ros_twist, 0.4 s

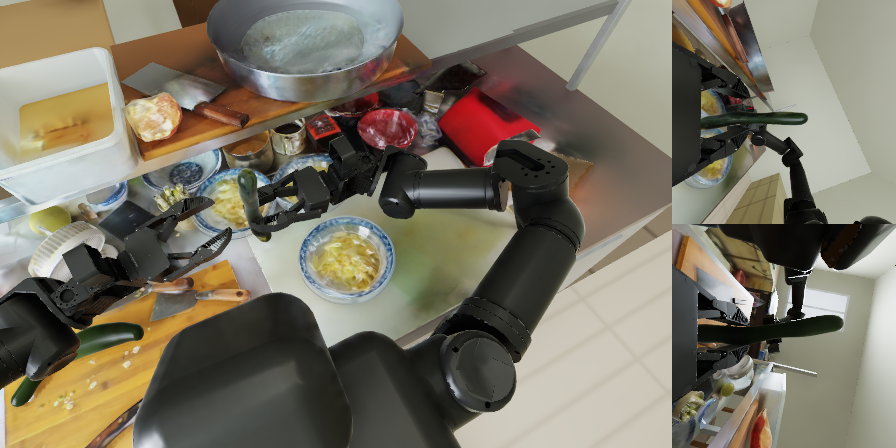R 391 -79 270, -7 100 6, 98 5 20, 32. L 380 -23 315, 12 -98 14, -93 -16 -34, 54. Camera -20 -46 819, 50 -24 -83, -44 -90 0

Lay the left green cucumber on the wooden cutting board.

right_twist: {linear: {x: -0.001, y: 0.000, z: -0.001}, angular: {x: 0.00, y: 0.00, z: 0.00}}
right_gripper: {position: 0.000}
left_twist: {linear: {x: -0.015, y: -0.082, z: 0.007}, angular: {x: -0.17, y: -0.06, z: 0.58}}
left_gripper: {position: 0.054}
